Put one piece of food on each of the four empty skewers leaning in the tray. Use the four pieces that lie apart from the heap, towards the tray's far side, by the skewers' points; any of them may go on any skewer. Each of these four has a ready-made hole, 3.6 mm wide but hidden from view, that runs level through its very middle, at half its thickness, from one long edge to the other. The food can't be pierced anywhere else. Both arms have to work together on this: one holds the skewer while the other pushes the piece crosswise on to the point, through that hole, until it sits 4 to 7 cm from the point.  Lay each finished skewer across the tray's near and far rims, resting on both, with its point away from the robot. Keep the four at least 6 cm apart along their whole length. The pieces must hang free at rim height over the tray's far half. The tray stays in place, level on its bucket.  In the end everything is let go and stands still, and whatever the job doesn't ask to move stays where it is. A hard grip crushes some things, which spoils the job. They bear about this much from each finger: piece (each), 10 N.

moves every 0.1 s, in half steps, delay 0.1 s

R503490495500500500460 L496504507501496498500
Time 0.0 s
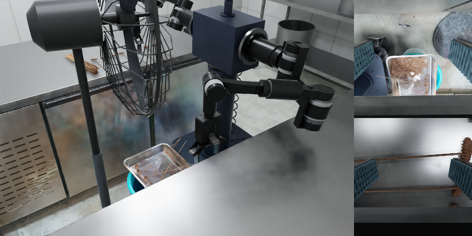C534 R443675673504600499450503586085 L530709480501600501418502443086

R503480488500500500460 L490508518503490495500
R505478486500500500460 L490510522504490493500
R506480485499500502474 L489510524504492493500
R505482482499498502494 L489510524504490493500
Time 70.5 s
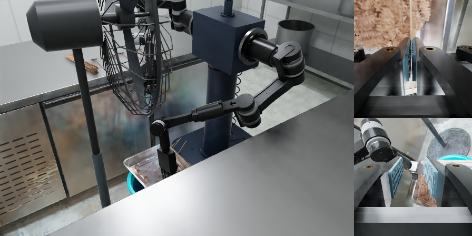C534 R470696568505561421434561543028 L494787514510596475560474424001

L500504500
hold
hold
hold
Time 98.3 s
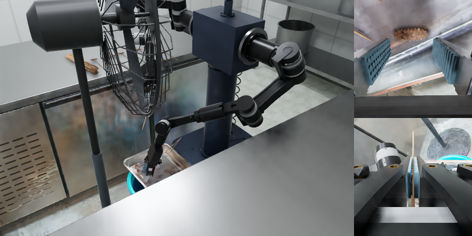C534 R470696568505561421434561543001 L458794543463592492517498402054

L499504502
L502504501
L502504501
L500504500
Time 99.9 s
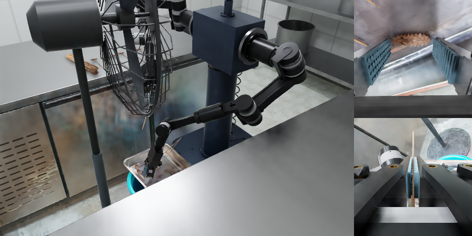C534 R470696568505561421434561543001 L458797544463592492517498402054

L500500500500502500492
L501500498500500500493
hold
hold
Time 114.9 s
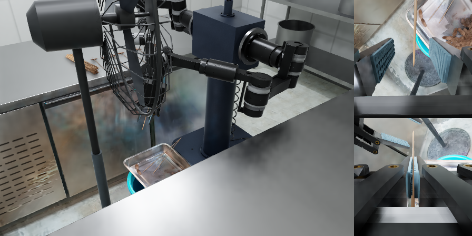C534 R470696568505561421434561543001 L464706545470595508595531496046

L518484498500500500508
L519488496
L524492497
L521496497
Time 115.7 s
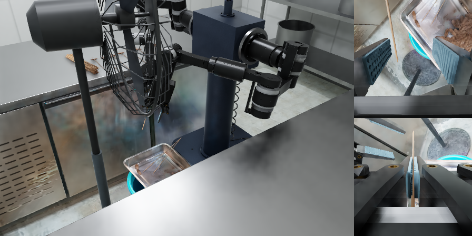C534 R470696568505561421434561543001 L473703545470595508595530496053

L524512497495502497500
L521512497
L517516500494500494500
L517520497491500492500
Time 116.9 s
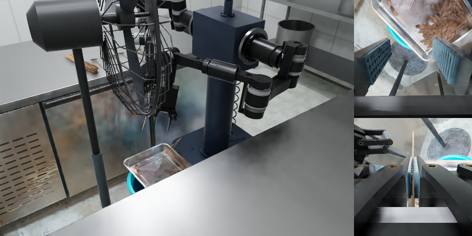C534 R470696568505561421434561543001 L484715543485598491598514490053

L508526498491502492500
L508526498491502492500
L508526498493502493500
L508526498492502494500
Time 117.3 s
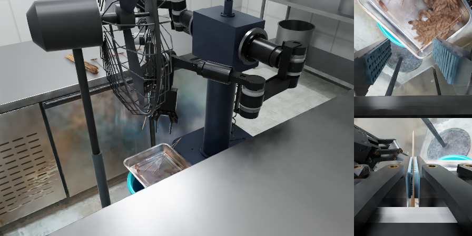C534 R470696568505561421434561543001 L486720542491598485599508488053

L508526498492502494500
L506526499494502494500
L504528498496502495500
L505526496496502495500
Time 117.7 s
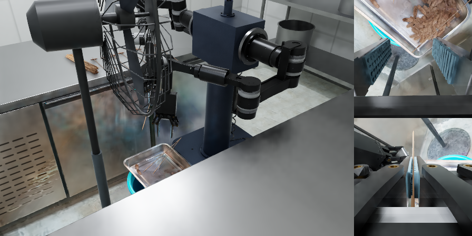C534 R470696568505561421434561543001 L487726541495598480599503487053

L505526496496502495500
L504528498495502497500
L504528498
L501526498498502496500
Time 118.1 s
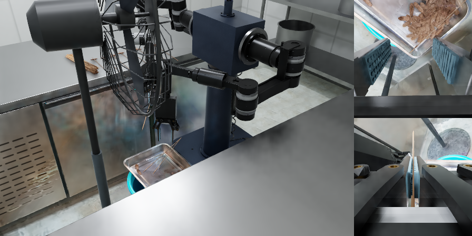C534 R470696568505561421434561543001 L488732541497597477599499486053

L499526497
L499526497
L499528494498502499500
L499528497
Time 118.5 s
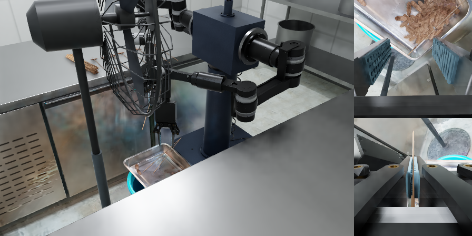C534 R470696568505561421434561543001 L489738539499597476599497485053

L498526499
L498526496
L497528498501502498500
L497526498
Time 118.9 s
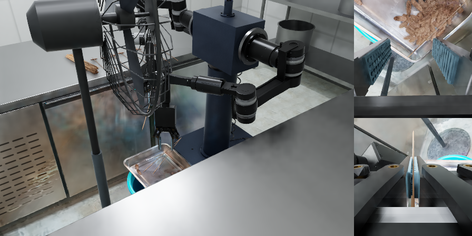C534 R470696568505561421434561543001 L488743539500597476599496484053

L497526498502502501500
L495528497
L497528498503502499500
L495526497
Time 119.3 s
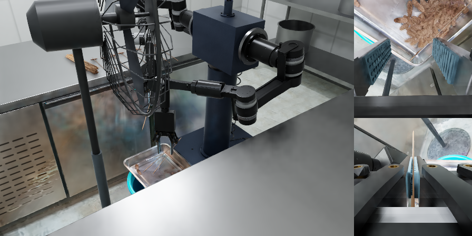C534 R470696568505561421434561543001 L487749538499597477598497483053

L495526497502502501500
L495526497
L495526497504502501500
L494528498
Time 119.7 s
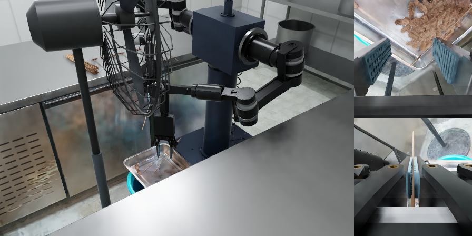C534 R470696568505561421434561543001 L486755538498598478598497481053

L494526498
L495526497502502501500
L496528499503502502500
L494526498504500501500
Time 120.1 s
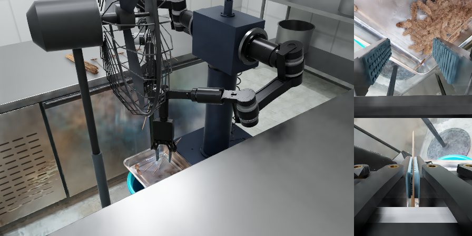C534 R470696568505561421434561543001 L485761538498598481598498480053

L494526498504502501500
L493526496
L495526497502502501500
L494526498503502502500
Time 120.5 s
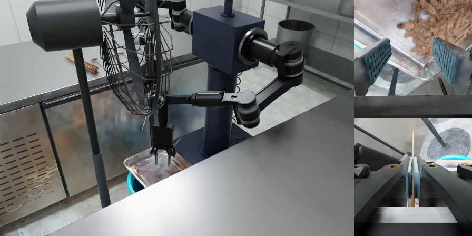C534 R470696568505561421434561543001 L484766536497598483598499479053

L494526498
L494526498503500499500
L492526497504502501500
L494526498
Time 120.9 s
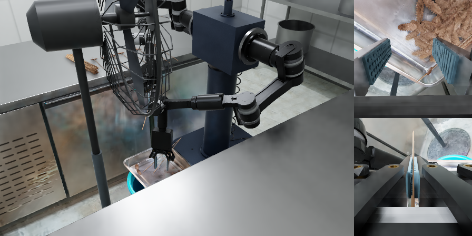C534 R470696568505561421434561543001 L482772536496599485598501478053

L494526498503502499500
L494526498
L496524499503500502500
L497520501
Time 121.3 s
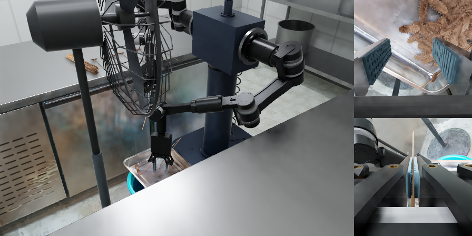C534 R470696568505561421434561543001 L481778536496599487597501477053

L497518498
L497516501
L499514502503502499500
L498514499
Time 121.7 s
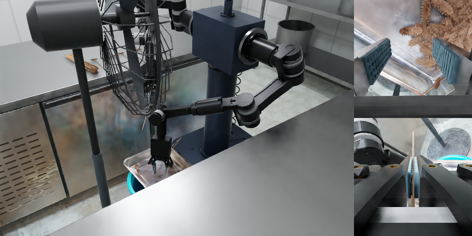C534 R470696568505561421434561543001 L480781535495599489597502477053

L497512501
L499512502
L500510500
L498508499
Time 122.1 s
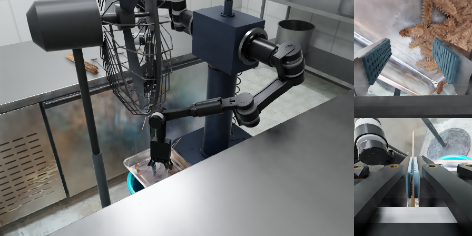C534 R470696568505561421434561543001 L480784535495599490597502477053

L497508501
L499506502
L502506501
L500506500
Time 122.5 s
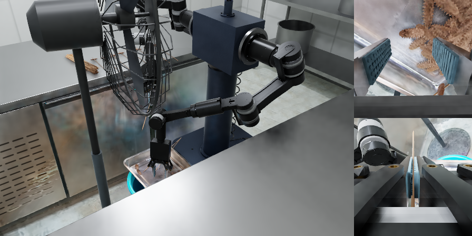C534 R470696568505561421434561543001 L480786535495599490597502477053

L500506500
L500506500
L500506500
L500504500
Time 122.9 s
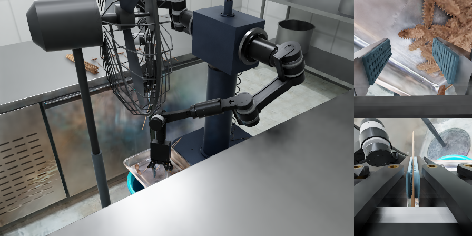C534 R470696568505561421434561543001 L480787535495599490597502477053

L499504502
L498506499
L500506500
L501504503
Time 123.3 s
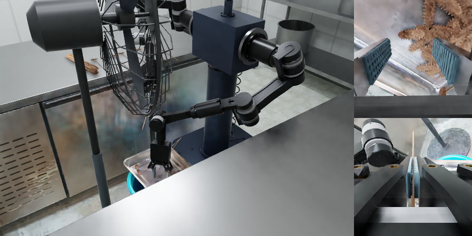C534 R470696568505561421434561543001 L480788535495599490597502477053

L499504502
L498504499
L500504500
L500504500
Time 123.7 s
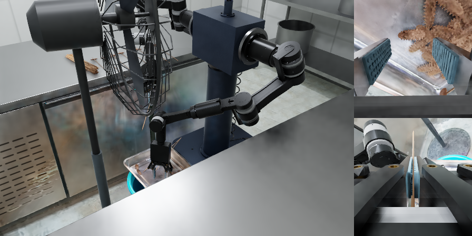C534 R470696568505561421434561543001 L480789535495599490597502477053

hold
hold
hold
hold
L500500500503516502477
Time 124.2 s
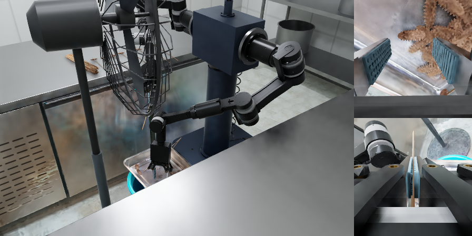C534 R470696568505561421434561543001 L480789535495599490597502477053

L501500503505532503477
L499500502503534502485
L499502497503532502500
L500500500501532503505
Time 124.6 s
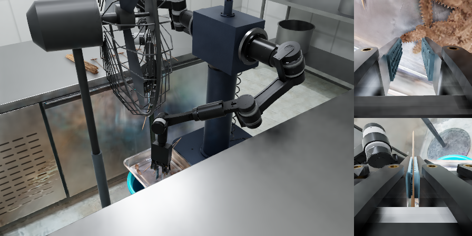C534 R470696568505561421434561543001 L479789536492599494589505455027

L500500500499534502500
L500502500496534502500
L500502500494532501500
L499500502491532499500
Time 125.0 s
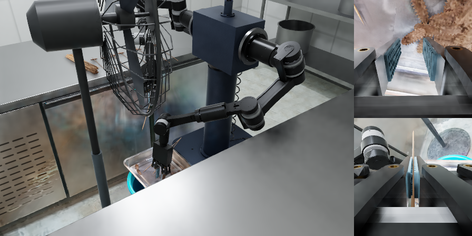C534 R470696568505561421434561543001 L479789536489599495574505433029

L497500501491532499500
L499500502489534498500
L500500500489532498500
L499500502491532496500
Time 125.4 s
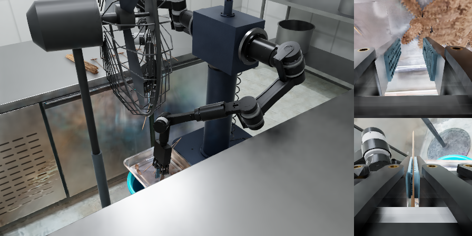C534 R470696568505561421434561543001 L478789536488599490555498416029

L497500501490532493500
L498500503492532494500
L498500503493534496500
L499502502496534495500
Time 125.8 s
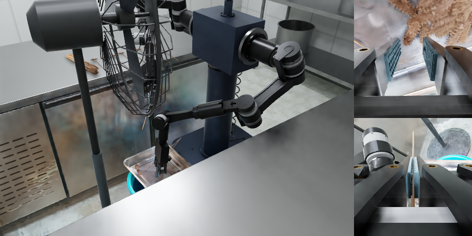C534 R470696568505561421434561543001 L478789536489598487531491405029

L498502503499534494500
L499500502503532495500
L499500502505532496500
L497502501504528498500
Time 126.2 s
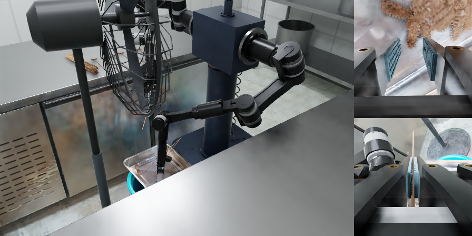C534 R470696568505561421434561543001 L478790537490599489504490401029

L497504501504524498500
L499504502504516498500
L500504500
L500504500500502500500
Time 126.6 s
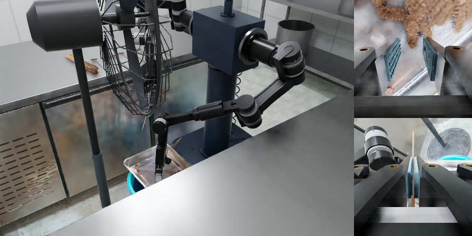C534 R470696568505561421434561543001 L478790537490599493489492401029

L500504500
L500504500500502500500
L500504500
L500506500500504500500
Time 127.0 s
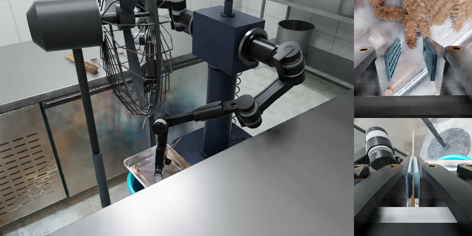C534 R470696568505561421434561543001 L478791537490599494487492401029

L500506500
L500504500
hold
hold
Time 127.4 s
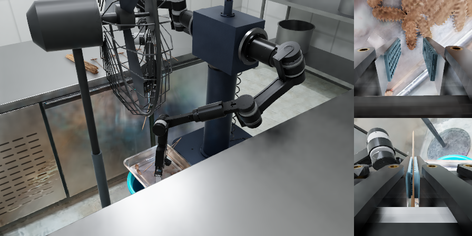C534 R470696568505561421434561543001 L478792537490599494486492401029

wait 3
L499506502
L499510502497500501500
L499508502494500501500
L499508502
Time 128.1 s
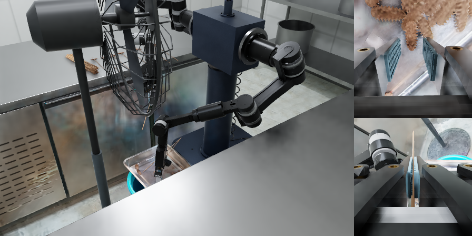C534 R470696568505561421434561543001 L478793537490599492485491401029

L500506500497500501500
L500506500
L499506502497500501500
L500506500
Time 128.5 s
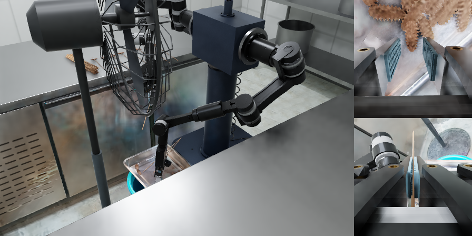C534 R470696568505561421434561543001 L478795537489599490485489402029

L500506500
L500504500497498501500
L500504500
L500504500
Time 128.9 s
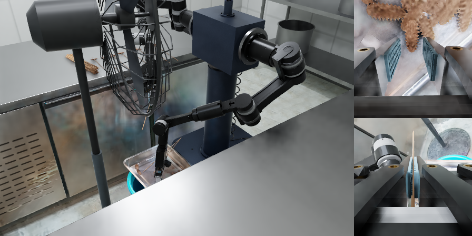C534 R470696568505561421434561543001 L477796537489599488486487402029

L500504500
L500504500
L500504500
L500506500
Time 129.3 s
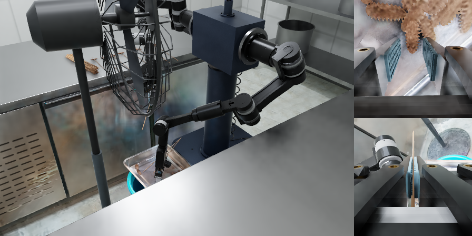C534 R470696568505561421434561543001 L477797537489599488487487402029

L500506500
L500504500
hold
hold
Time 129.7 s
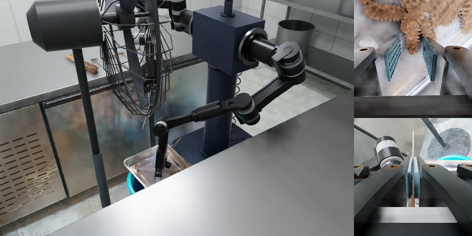C534 R470696568505561421434561543001 L477798537489599488487487402029

hold
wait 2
L500502500498500499490
L500500500498500499490
L499500502500500500493
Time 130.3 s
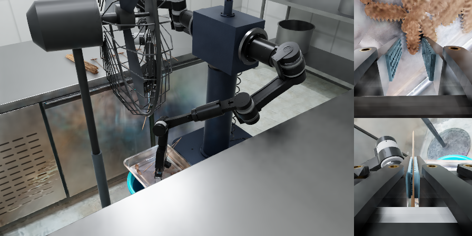C534 R470696568505561421434561543001 L477798537489599488486486402022

hold
hold
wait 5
L497500501
L494498501
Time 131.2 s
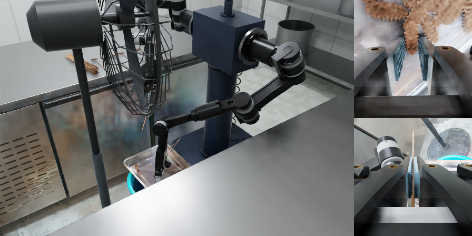C534 R470696568505561421434561543001 L477798538489599488486486402017

L493498503
L494500501
L494500501
L493500503
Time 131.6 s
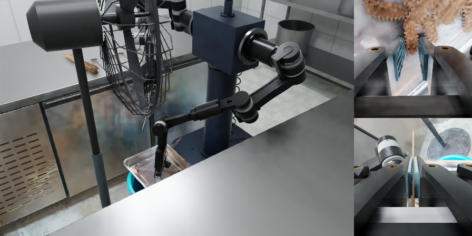C534 R470696568505561421434561543001 L477798538490599488486487402017

L493500503
L493498503
L492498502
L493500500
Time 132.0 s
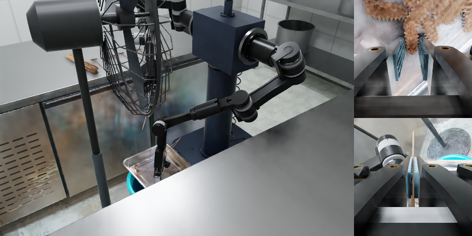C534 R470696568505561421434561543001 L477798537491599488486486402017

L492500502
L492498502
L491498503
L492500502
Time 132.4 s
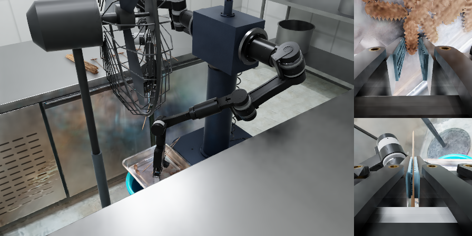C534 R470696568505561421434561543001 L475797537491599488486486402017

L493500503
L493500503
L496500502
L496500502
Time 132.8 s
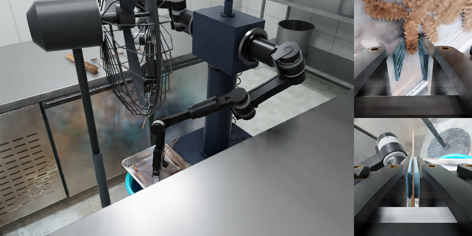C534 R470696568505561421434561543001 L475797537491599487486486402017

L497500501
L496500502
L496502499
hold
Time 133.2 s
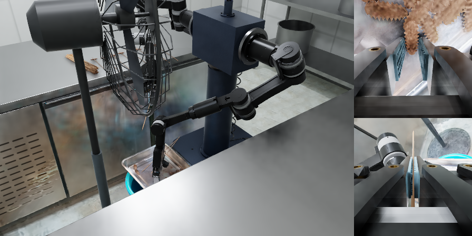C534 R470696568505561421434561543001 L475797537491599487486486402017

L496500502
L496500502
L496500502
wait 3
L500500500
L503500499
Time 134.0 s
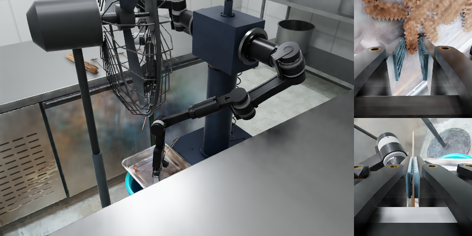C534 R470696568505561421434561543001 L475797538490599487486486402017

L504502498
L503502499
L503500499
L503500499
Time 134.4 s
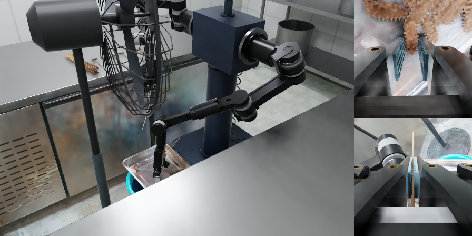C534 R470696568505561421434561543001 L476797538490599488486486402017

hold
L503500499
L506500499
L506502499
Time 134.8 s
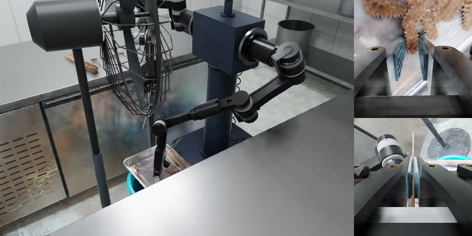C534 R470696568505561421434561543001 L476797538489599488486486402017

L504500498
L506500499
L504500501
L506500499
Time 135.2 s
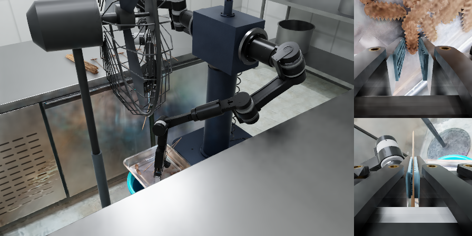C534 R470696568505561421434561543001 L476797537489599488486486402017

L506502499
hold
hold
hold
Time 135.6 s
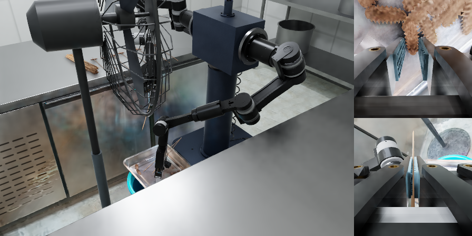C534 R470696568505561421434561543001 L477798537489599488486486402017

hold
hold
L500492500
L500486500
L500490500
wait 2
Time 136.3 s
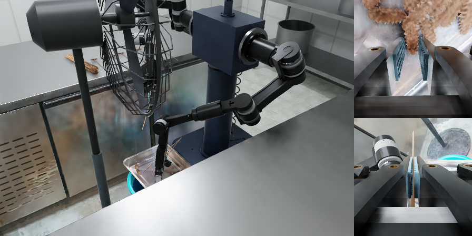C534 R470696568505561421434561543001 L477796537489599488486486402017

hold
L496500502501518503500
L489498505502534504500
L489498502502536504500
L491498503502536504500
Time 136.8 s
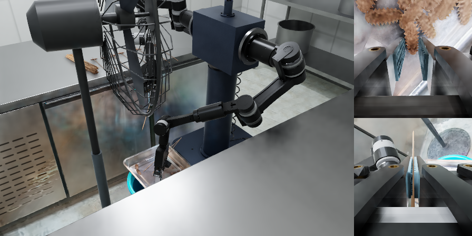C534 R470696568505561421434561543001 L476796538486599490470487406017

L491498503502536504500
L491498503502536504500
L489500505502536504500
L489498505503536502500
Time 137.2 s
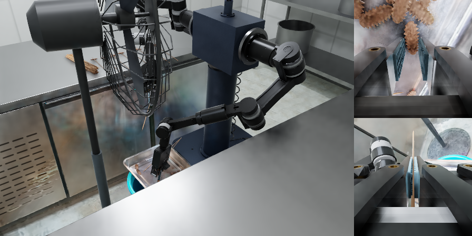C534 R470696568505561421434561543001 L474795539481598497444487418017

L489498505503534502500
L489498505502534504500
L496498502501520503500
L496500502502516501500
